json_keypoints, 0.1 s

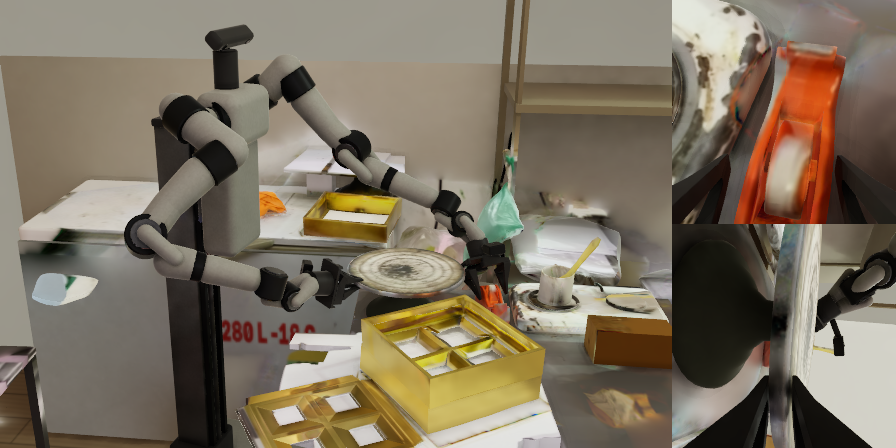R 356 -78 115, 55 80 -23, 14 18 97, 14. L 642 119 51, 43 -45 -79, -80 -60 -9, 68. Camera 904 -1637 865, -34 88 -34, 93 36 0
{"right": {"points": [290.5, -174.3, 142.3, 354.1, -81.1, 98.1, 358.8, -74.8, 131.3]}, "left": {"points": [590.6, 172.5, 145.8, 606.9, 92.6, 47.4, 676.6, 145.2, 55.3]}}

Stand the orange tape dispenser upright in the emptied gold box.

{"right": {"points": [290.4, -174.3, 142.3, 355.0, -79.8, 105.0, 357.8, -76.1, 124.4]}, "left": {"points": [590.2, 173.7, 144.5, 604.3, 92.9, 46.2, 675.3, 146.3, 52.9]}}
